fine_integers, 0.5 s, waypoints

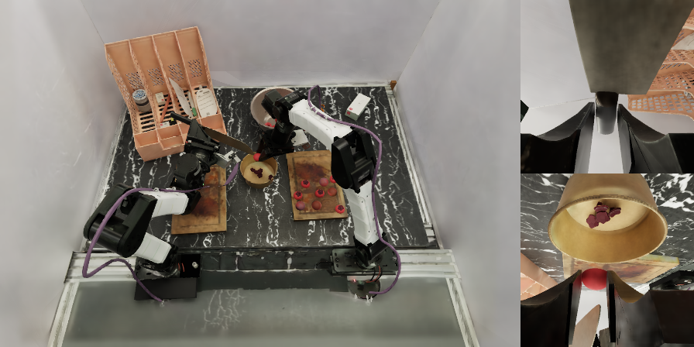R 342 0 109, -7 24 -97, -97 -25 1, 26. L 379 208 228, 99 -16 4, 9 31 -95, 22. Camera -203 23 971, 48 -1 -88, -4 -100 -1
34181,12,10860,-23527,18320,3008,2555,37898,20805,22827,-8479,14067,-11030,2158

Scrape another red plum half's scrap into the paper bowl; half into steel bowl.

38730,-2852,15483,-22927,16736,-514,2348,37898,20805,22827,-8479,14067,-11030,0
